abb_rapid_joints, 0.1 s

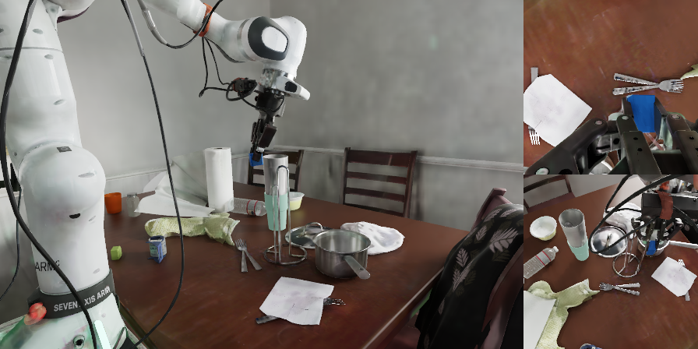R joints -4 -6 -4 -117 7 94 20, 439 -29 323, -30 17 -94, 48 88 0, 23. Camera -122 -620 443, 69 70 -21, 71 -71 -4
MoveAbsJ [-4.3,-6.2,-4.0,-117.4,7.1,93.7,19.7], vmax, fine, tool0;
g_MoveTo 22.8;

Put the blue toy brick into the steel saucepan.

MoveAbsJ [-6.4,2.8,-6.0,-109.6,8.2,94.9,24.7], vmax, fine, tool0;
g_MoveTo 0.0;
